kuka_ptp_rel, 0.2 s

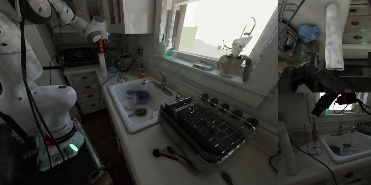R joints 60 -2 -23 -117 38 145 -60, 507 445 302, 22 62 -76, -95 32 -2, 88. Camera 64 -526 501, 58 61 -54, 72 -69 0

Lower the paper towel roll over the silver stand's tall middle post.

PTP_REL {A1 0.12, A2 1.50, A3 0.13, A4 1.46, A5 0.58, A6 -0.11, A7 -0.10}
